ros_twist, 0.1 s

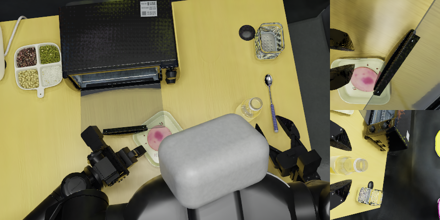R 215 -242 212, 88 23 -42, 26 -97 0, 59. L 178 147 50, 19 -32 -93, 47 -80 37, 26. Camera 82 71 1339, 18 -2 -98, -12 -99 0

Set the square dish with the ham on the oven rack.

right_twist: {linear: {x: 0.000, y: 0.000, z: 0.000}, angular: {x: 0.00, y: 0.00, z: 0.00}}
right_gripper: {position: 0.060}
left_twist: {linear: {x: 0.007, y: -0.004, z: -0.006}, angular: {x: 0.00, y: 0.00, z: 0.00}}
left_gripper: {position: 0.025}
